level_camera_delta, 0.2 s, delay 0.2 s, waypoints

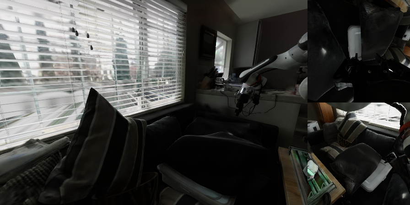R 655 319 950, -50 80 -33, -54 -59 -60, 69. Camera 858, 0 22 98, 100 2 0

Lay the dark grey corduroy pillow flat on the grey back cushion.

R467565468493507508499
